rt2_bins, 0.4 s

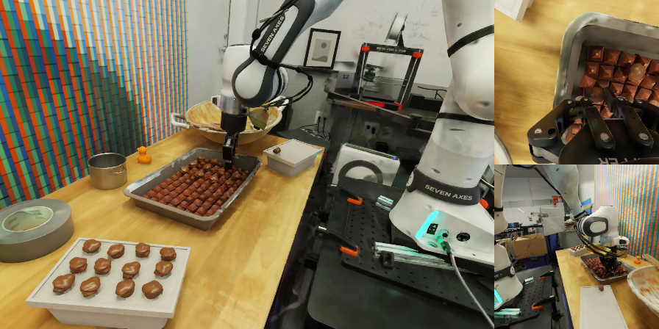R 535 -27 40, 1 0 -100, -28 96 0, 23. Camera 194 665 417, 34 -83 -44, -90 -42 11

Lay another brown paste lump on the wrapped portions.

0 128 128 128 128 128 128 185
